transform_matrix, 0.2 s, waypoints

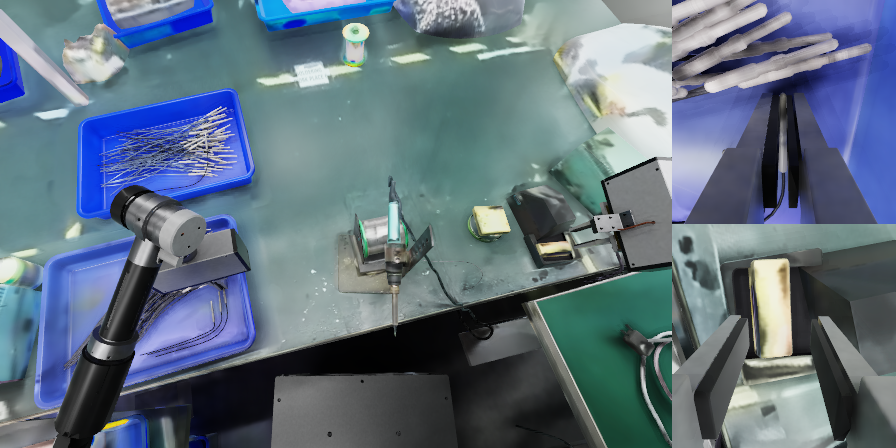R 455 -376 92, 10 17 -98, 99 3 10, 25. L 389 302 15, -10 -2 -99, 27 -96 -1, 2. Camera 257 79 638, 39 -1 -92, -1 -100 0
right matrix: -0.043 0.994 0.096 0.455 0.985 0.026 0.168 -0.376 0.165 0.102 -0.981 0.092; gripper: 0.025
left matrix: 0.958 0.268 -0.100 0.389 0.267 -0.963 -0.021 0.302 -0.102 -0.006 -0.995 0.015; gripper: 0.002

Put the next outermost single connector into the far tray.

right matrix: -0.044 0.995 0.091 0.454 0.986 0.029 0.167 -0.374 0.164 0.097 -0.982 0.091; gripper: 0.024
left matrix: 0.958 0.267 -0.102 0.389 0.266 -0.964 -0.024 0.302 -0.104 -0.004 -0.995 0.015; gripper: 0.000
